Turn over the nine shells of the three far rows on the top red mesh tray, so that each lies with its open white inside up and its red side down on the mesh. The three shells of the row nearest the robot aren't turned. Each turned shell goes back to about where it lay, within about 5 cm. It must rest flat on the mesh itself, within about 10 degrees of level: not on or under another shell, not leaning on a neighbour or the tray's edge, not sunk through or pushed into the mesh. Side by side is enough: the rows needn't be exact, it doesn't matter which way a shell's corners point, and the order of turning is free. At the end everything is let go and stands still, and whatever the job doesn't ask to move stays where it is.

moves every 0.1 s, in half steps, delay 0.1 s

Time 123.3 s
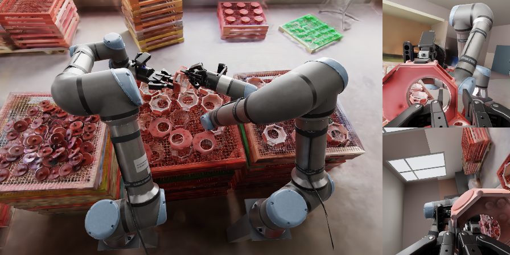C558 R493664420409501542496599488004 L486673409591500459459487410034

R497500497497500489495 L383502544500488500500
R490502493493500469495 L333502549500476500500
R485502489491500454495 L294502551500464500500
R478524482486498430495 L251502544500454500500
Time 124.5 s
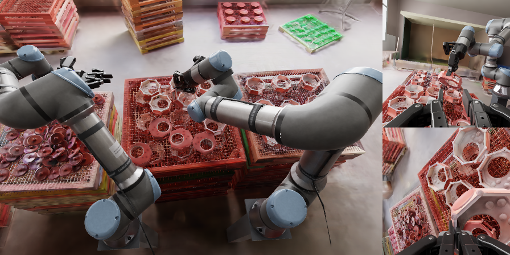C558 R485690414448581526576558472004 L411673417600499503503487401034

R508692453464476395495 L464502494500494500500
R509656464472480422495 L483502498
R508626474478486444495 L493502499
R505586483486490465495 L496502499
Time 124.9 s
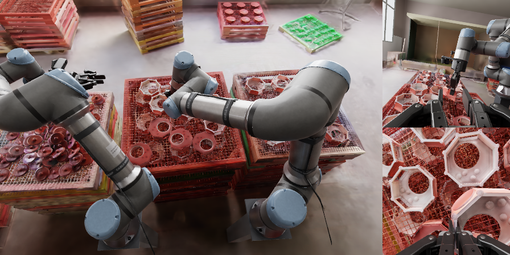C558 R485714409488599508596514475004 L406673416600499507507487401034

R503554491492494479495
R501530496495498490495
R500514497
R500506500
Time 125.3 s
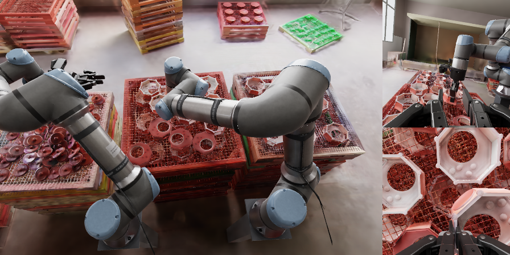C558 R486722407499600503597502477004 L405673416600499507507487401034

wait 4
R501498499
R504500498
R507504498501500501495
R510510498
R508522500
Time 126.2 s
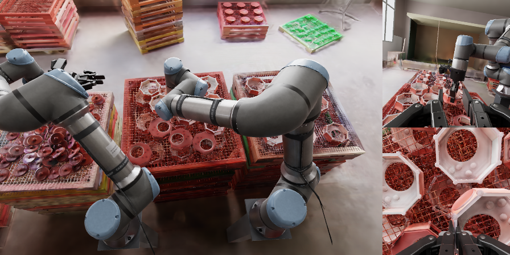C558 R486723407500600503597501477004 L405673416600499507507487401034

R507534501
R504544501
R504556501
R504558501
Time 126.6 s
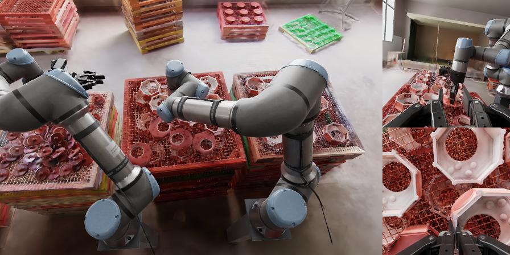C558 R486726407499600504597502477004 L405673416600499507507487401034

R504556501
R504548501
R503540500
R501530501
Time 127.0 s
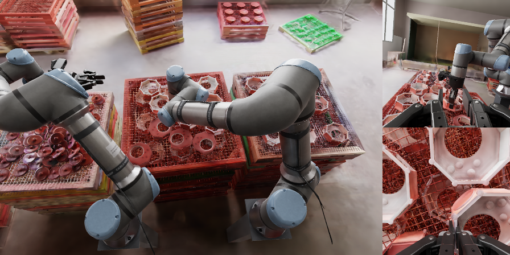C558 R487733407499600504597502477004 L405673416600499507507487401034

R501524501
R501516501
R503510500
R503506500
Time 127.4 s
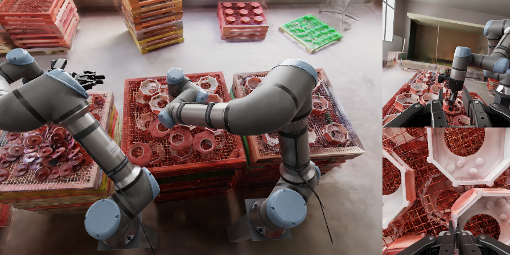C558 R487736407499600504597502477004 L405673416600499507507487401034

R503504500
hold
hold
R501502501500500500540
R501500501500500500540
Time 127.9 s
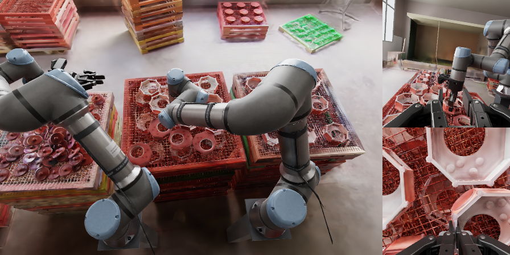C558 R487736407499600504597502477004 L405673416600499507507487401034

R500492500500500500540
R500484500500500500540
R501466499500500500540
R500448497501500501528
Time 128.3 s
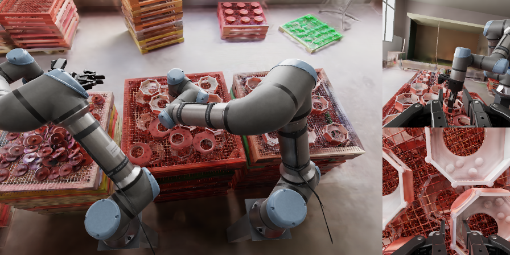C558 R487736407499600503597502477035 L405673416600499507507487401034

R493436496501500501514
R486432492501500501513
R454446479500496503506
R424458464
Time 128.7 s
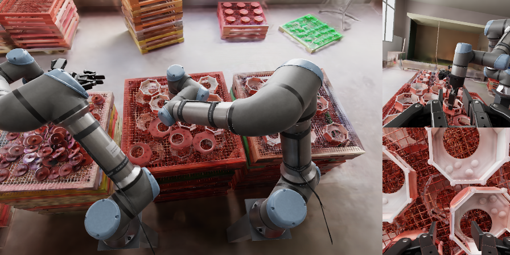C558 R487730407499600504597502477056 L405673416600499507507487401034

R388474450497492503500
R362484437497490503500
R351492431497490503500
R346498427497490503500
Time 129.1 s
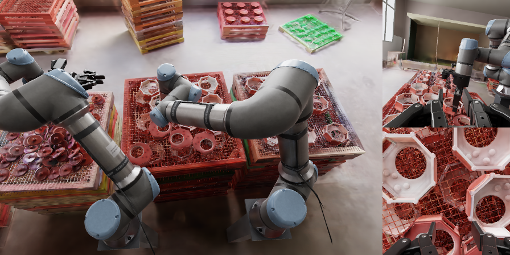C558 R475727402498600503598503480057 L405673416600499507507487401034

R371498439499490501500
R395498448499492501500
R431498466
R457498479
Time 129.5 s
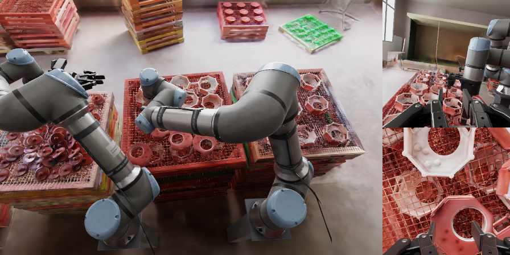C558 R460727394497600502599504484057 L405673416600499507507487401034

R476498488
R487498493
R493498496
R496498496
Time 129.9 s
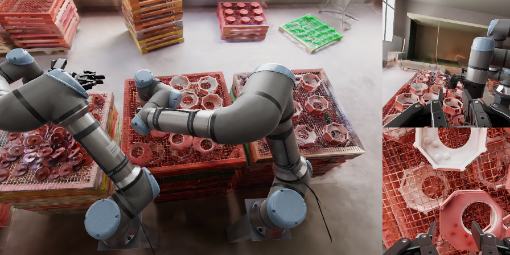C558 R456727393497600502599504485057 L405673416600499507507487401034

R497498497
hold
hold
hold
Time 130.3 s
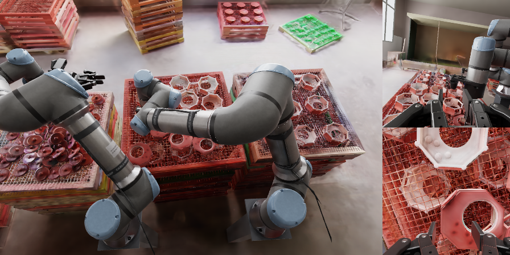C558 R456726392497600502599504485057 L405673416600499507507487401034

hold
R500510500
R500518500
R499538501
R499556501500500497500
R499562501
R499562501
R501552501
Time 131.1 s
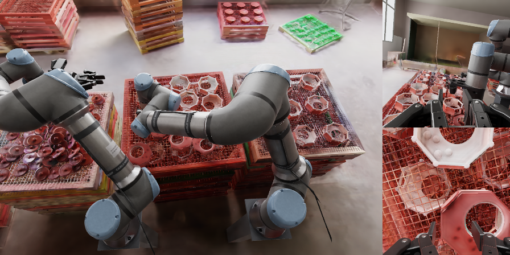C558 R455732392497600502599503485057 L405673416600499507507487401034

R501542501
R501528501
R501518501
R501510501
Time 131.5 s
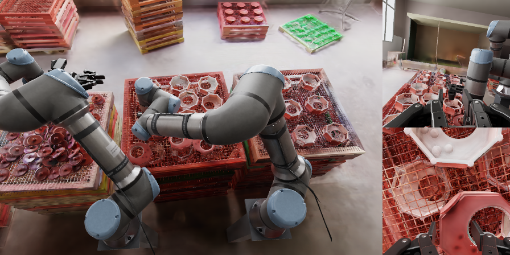C558 R455737392498600502599503485057 L405673416600499507507487401034

R501506501
hold
hold
hold
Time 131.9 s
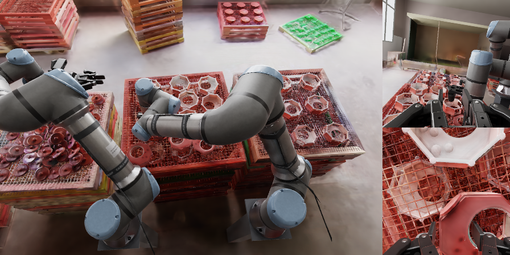C558 R455738392498600502599503485057 L405673416600499507507487401034

hold
hold
R500498500500500500460 L500500500500500500540
R500498500500500500460 L500500500500500500540
R500498500500500500460 L500500500500500500540
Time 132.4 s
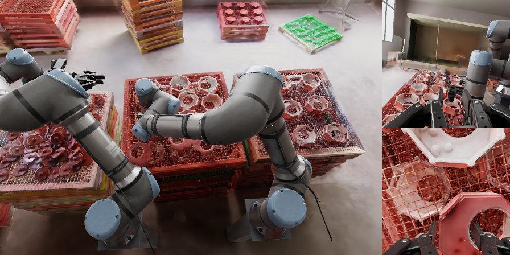C558 R455738393498600502599502485057 L405673416600499507507487401034

L500500500500500500540
R501490499500500500460 L500500500500500500539
R500482500500500500460 L500500500500500500525
R501460499500500500460 L507502501497500500514
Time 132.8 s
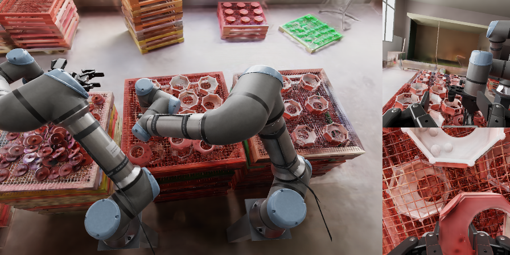C558 R455738392498600502599502485043 L405673416600499507507487401074

R500436500501500501460 L514502502494502500514
R500404500 L537506507486506500500
R500376500 L558510511477510501500
R506340505505500510490 L593516518465518500500
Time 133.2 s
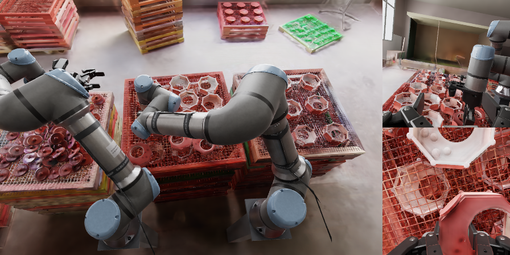C558 R456733392498600502599502485043 L406673416600499507507485401087

R512310511508498518490 L621520523452522499500
R528282523518496536490 L652526530439528501500
R541262533524496553490 L678532535428534504500
R564260546535494574490 L695536537422536507500
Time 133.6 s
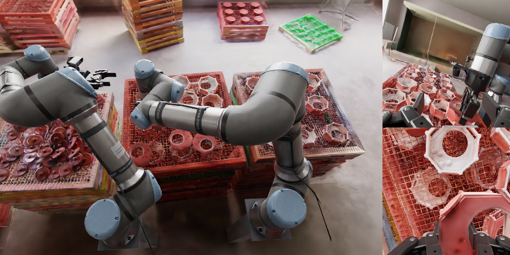C558 R457710394491599505599510486043 L420676419600500498498466406087

R580262558544492590490 L705538538418538511500
R597288566552492606490 L712540540417540516500
R610310570559490615490 L715540539416540517500
R621350569563492620490 L711538535421538520500
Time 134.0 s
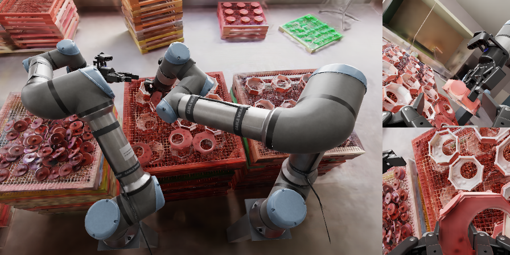C558 R465683401457588520589545493043 L444680424598500482486437424087

R627382566563492620490 L708536530426536521500
R605416549551494594490 L656526520444526516500
R606442545553494593490 L641522514454522514500
R610464543553496593490 L628520507459520514500
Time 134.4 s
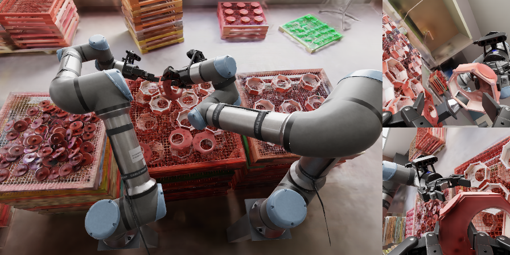C558 R477668409424554535560579509043 L468684427594500467482416448087

R600480539548496583490 L613516502468516511500
R592490534544496576490 L600512498473514511500
R574498523535498560490 L573508495482508508500
R556502514526498543490 L552506494490506505500
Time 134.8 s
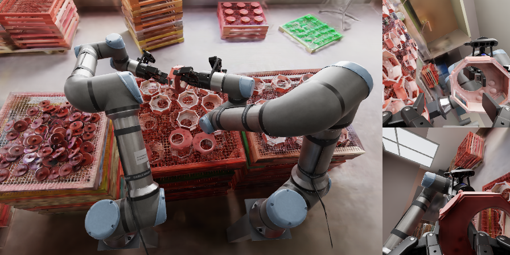C558 R488665415411517541530592526043 L482686428592500461483409462087

R534502507516498526490 L531504496494502503500
R519502504509498514490 L517504497
R510502501504500507490 L510502498
R504500501 L504500498
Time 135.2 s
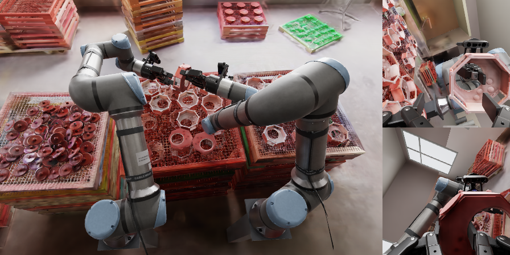C558 R493665416409501541517592534043 L487687427591500459484408465087

hold
hold
hold
hold
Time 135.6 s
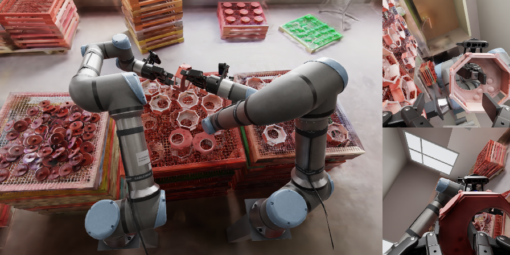C558 R494665416409500541516592535043 L487687427591500459485407465087

hold
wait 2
L513500495500500500460
L527498492500500500460
L548498484500500500460
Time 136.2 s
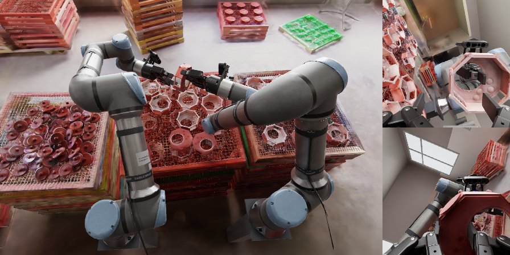C558 R494665417409500542516592535043 L487686427591500459485407465087

L562496478
L562498478500500500460
L553498478500500500460
L536500485500500500460
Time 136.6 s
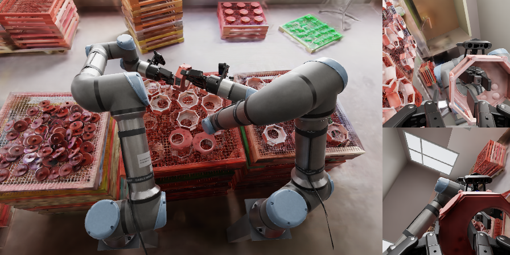C558 R494665417409500542516592535043 L494686425591500459485407465047

L522500491500500500460
L513500495500500500466
L506500497500500500481
L503500500499500499492
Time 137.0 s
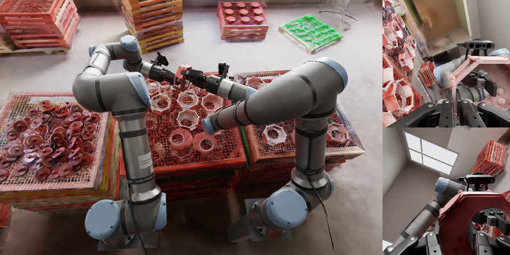C558 R494665417409500542516592535043 L497686424591500459485408465007

L501498499499500499493
L501498499499500499495
L501498499500500500495
L500500500500500500495
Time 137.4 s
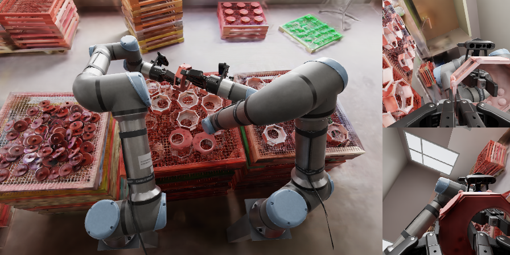C558 R494665416409500542516592535043 L497686423591500459484408465005

hold
hold
R500504500500500500521
R500504500500500500521
R508504497500500500521
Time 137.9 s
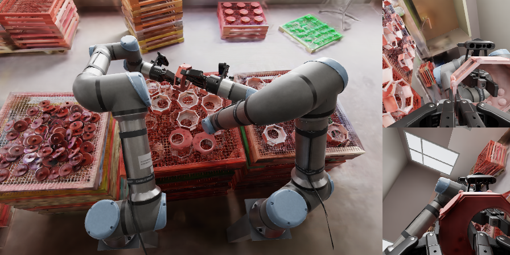C558 R494664416409500541516592535043 L497686423591500459484408465005

R518504492500500500521
R536504485500500500520
R553502476500500500505
R559500473 L491500497500500506495
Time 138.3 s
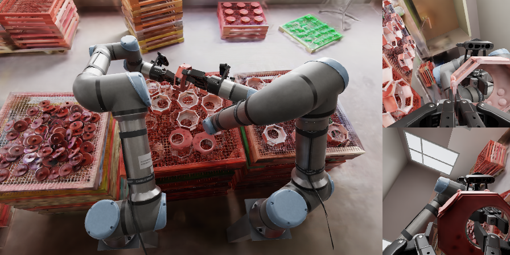C558 R495665416409500541516592535064 L498686423591500459484407466005

R561498472 L484502493502500513495
R547498479 L464502483504500531495
R532498486 L445504474507500548495
R520498491 L415516459511496573495
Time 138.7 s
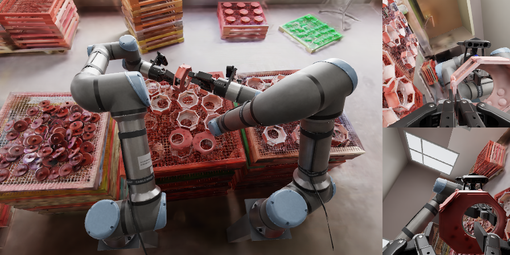C558 R501665413409500541516592535064 L496686423591503459487407465005

R510498495 L392528448513492594495
R506498497 L371552436518486615495
R504498498 L355570430521480629495
L347590423526472636495
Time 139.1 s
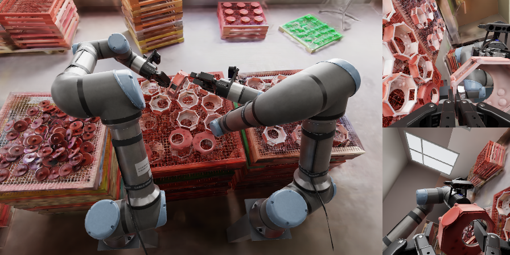C558 R504665412409500541516592535064 L484689416583539461523411460005

L344602420530468640495
L352608419536462637495
L360610418538460635495
L380606423539462619495
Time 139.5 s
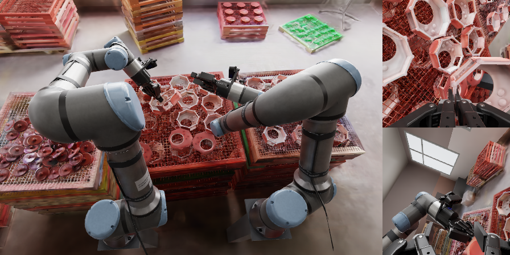C558 R504665412409500541516592535064 L466702406550583475571444457005

L399604430539466605495
L423590445532472580495
L443580455526480560495
L465558470518486539495
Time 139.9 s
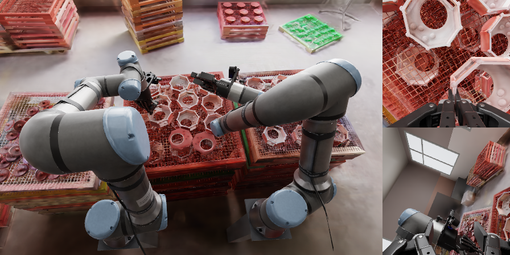C558 R504665412409500541516592535064 L454713398514599492591484462005

L480542481512492522495
L490526488506496511495
L496514493503498506495
L498508496
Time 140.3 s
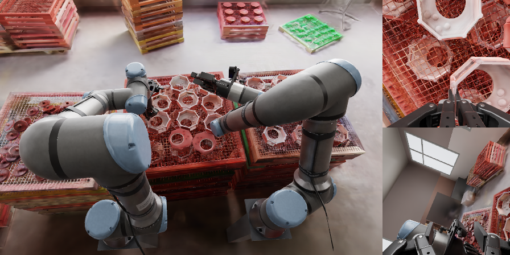C558 R504665412409500541516592535064 L450720394498600500594502467005

L500504497
hold
hold
hold
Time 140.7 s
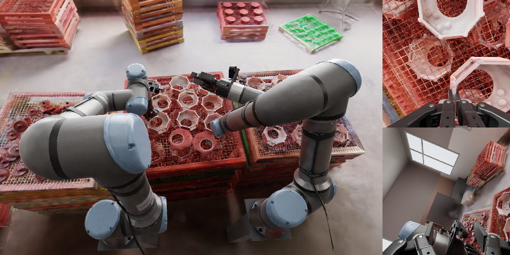C558 R504665412409500541516592535064 L450721394497600500594503467005

L501506501
L503510503
L503524503
L504538504501500499495
L503550503
L501558501
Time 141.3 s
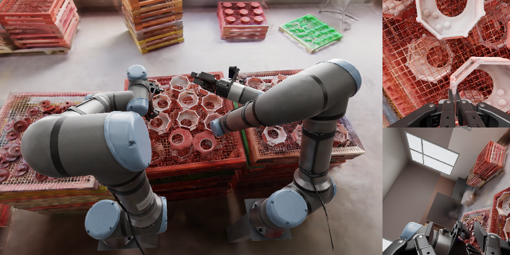C558 R504665412409500541516592535064 L450723394497600500594503467005

L500558503
L499556501
L499548501
L499542501
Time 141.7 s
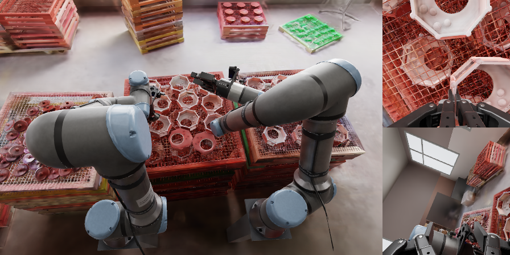C558 R504665412409500541516592535064 L450730395497600501594503467005

L499532501
L499524501
L500516500
L500510500
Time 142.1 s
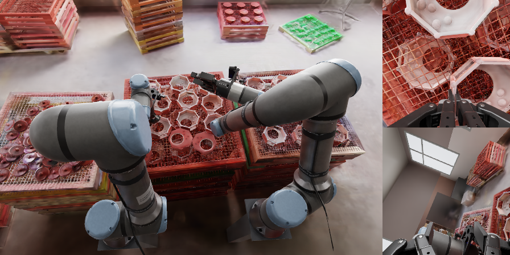C558 R504665412409500541516592535064 L450734395497600501594503467005

L500506500
hold
hold
hold
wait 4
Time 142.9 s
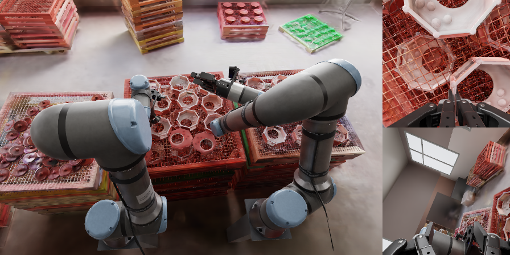C558 R504665412409500541516592535064 L450735395498600501594503467005

L500498500500500500540
L500498500500500500540
L500488500500500500540
L500480500500500500540
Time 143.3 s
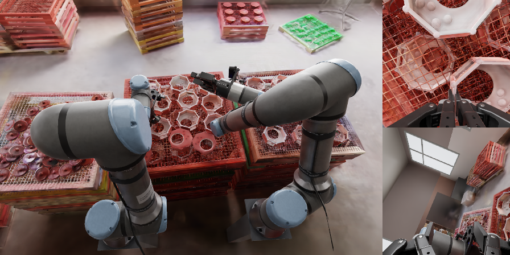C558 R504665412409500541516592535064 L450735395498600501594502467012

L500458500500500500540
L501440499500500500528
L501414493500500500515
L502392489500500500515
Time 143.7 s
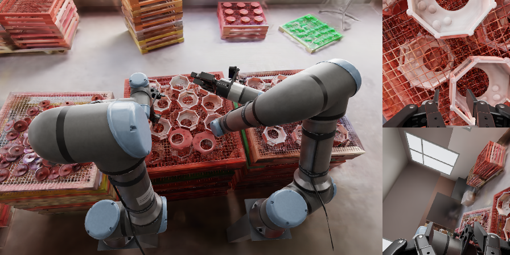C558 R504665412409500541516592535064 L450731395498600501594502467051

L504376479
L503366470
L504364463
L503366459
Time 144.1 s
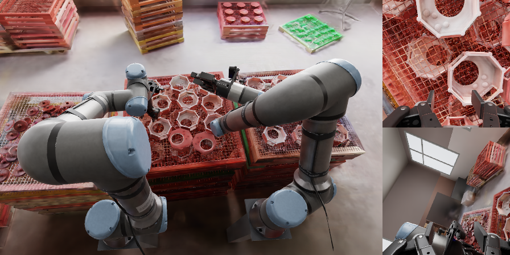C558 R504665412409500541516592535064 L451718393498600501594502467060

L503388465
L502410469
L502440480
L501464487
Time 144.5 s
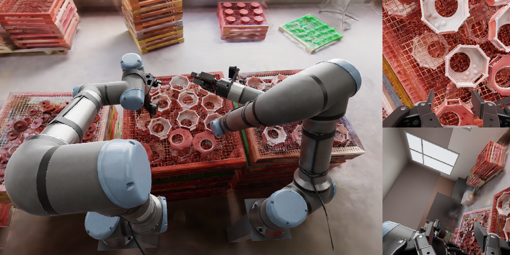C558 R504665412409500541516592535064 L451704388498600501594502467060

L501480493
L500490497
L500494497
L500496500
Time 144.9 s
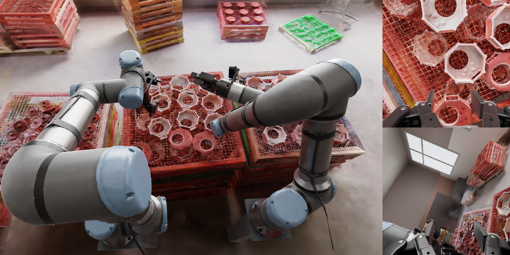C558 R504665412409500541516592535064 L451701387498600501594502467060

hold
hold
hold
hold
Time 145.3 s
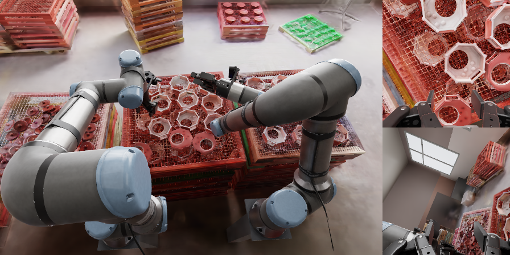C558 R504665412409500541516592535064 L451700387498600501594502467060

hold
hold
hold
hold
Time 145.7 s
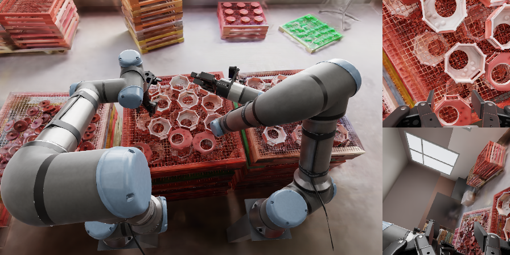C558 R504665412409500541516592535064 L451700387498600501594502467060

hold
hold
hold
hold
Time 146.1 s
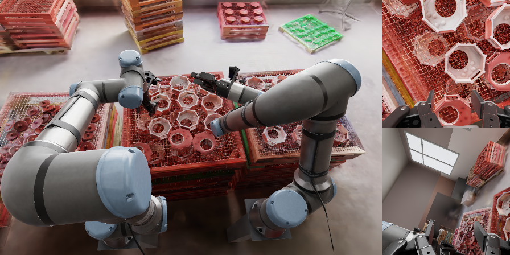C558 R504665412409500541516592535064 L451700387498600501594502467060

hold
hold
hold
hold
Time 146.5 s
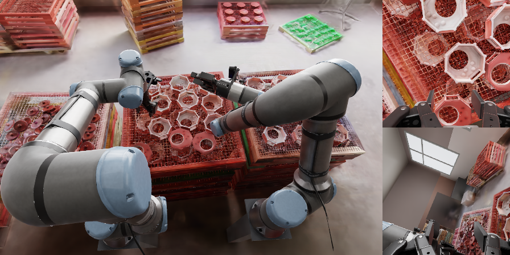C558 R504665412409500541516592535064 L451700387498600501594502467060

done
